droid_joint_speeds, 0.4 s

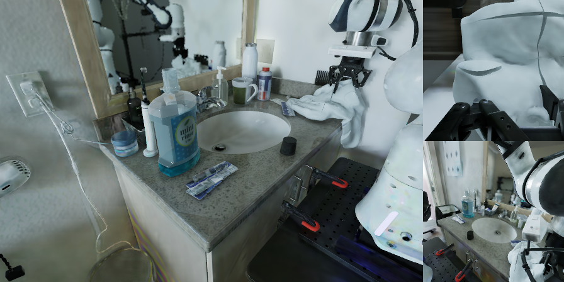R joints -36 2 -22 -136 2 137 32, 263 -424 96, 0 2 -100, 100 -5 0, 57. Camera 52 532 371, 61 -62 -50, -72 -69 -3

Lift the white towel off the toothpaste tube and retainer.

[0.12, -0.08, 0.13, 0.42, -0.04, -0.49, 0.36, 0.82]
